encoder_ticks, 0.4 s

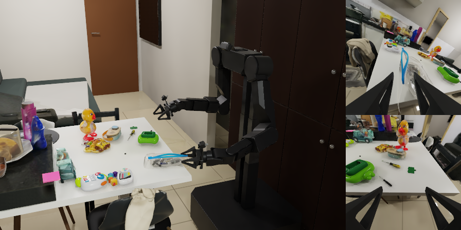R joints 5 6 -1 -104 -5 -1 31, 439 -238 82, 93 -1 -37, -1 -100 1, 99. L joints 4 -22 9 71 41 -33 -3, 487 339 66, 96 -29 -3, -26 -89 38, 45. Camera 1034 1684 820, -32 -88 -34, -94 34 0
2104,2115,2036,861,1987,2042,2401,99,2093,1796,2152,2852,2515,1668,2012,45

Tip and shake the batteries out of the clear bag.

2104,2115,2036,861,1987,2042,2401,99,2092,1797,2152,2857,2516,1674,2006,0
